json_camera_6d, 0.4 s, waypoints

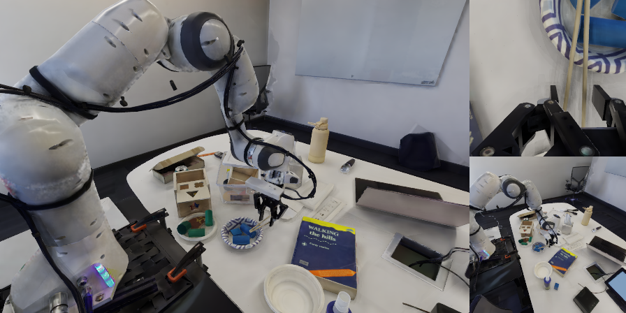R 120 245 868, -14 96 26, -76 -27 59, 44. Camera 647, -2 -89 -45
{"arm": {"position": [0.120, 0.245, 0.868], "rotation": [-0.629, 0.112, -0.769, -0.764, -0.271, 0.586], "gripper": 0.044}}

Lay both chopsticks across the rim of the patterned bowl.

{"arm": {"position": [0.120, 0.247, 0.870], "rotation": [-0.630, 0.116, -0.768, -0.762, -0.279, 0.584], "gripper": 0.044}}
